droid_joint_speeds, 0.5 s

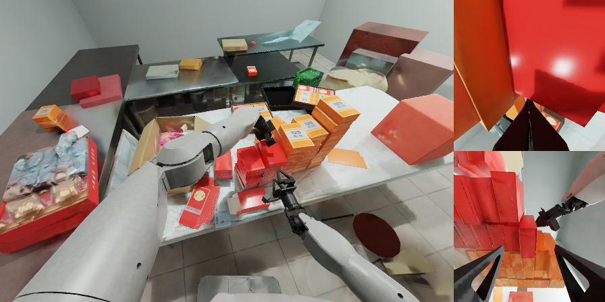R joints 7 -38 33 103 58 -21 -15, 535 -159 248, 97 24 -1, 1 0 100, 89. L joints 69 2 -86 -35 -30 -40 35, 768 -161 263, 14 -53 -83, -19 81 -55, 0. Torso joints -264. Base. Camera 158 62 894, 63 1 -77, 1 -100 -1

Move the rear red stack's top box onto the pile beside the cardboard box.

[0.02, -0.06, -0.05, 0.00, -0.04, 0.07, -0.05, 0.00, -0.02, 0.06, 0.01, -0.13, 0.02, 0.07, 0.06, 1.00, 0.000, 0.000, 0.000, 0.000]
